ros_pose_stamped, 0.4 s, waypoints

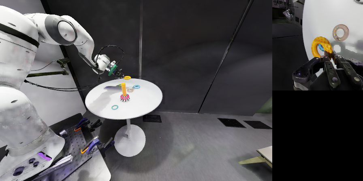R 710 264 176, 62 -39 -68, -57 38 -73, 14. Camera 192 -485 498, 61 63 -49, 72 -70 -1
pose: {position: {x: 0.7099, y: 0.2636, z: 0.1759}, orientation: {x: -0.437, y: 0.805, z: -0.348, w: 0.198}}
gripper: {position: 0.0136}

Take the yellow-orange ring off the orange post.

pose: {position: {x: 0.7937, y: 0.3377, z: 0.0745}, orientation: {x: -0.516, y: 0.753, z: -0.335, w: 0.232}}
gripper: {position: 0.0003}
